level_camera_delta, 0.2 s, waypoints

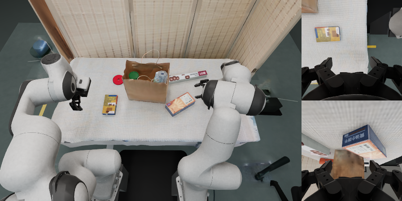R 319 1010 663, -83 55 9, -9 4 -100, 85. L -357 795 456, 1 100 2, -5 2 -100, 85. Camera 1114, 0 86 50, 100 0 0

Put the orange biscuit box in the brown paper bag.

R509508500497503503499 L500500500
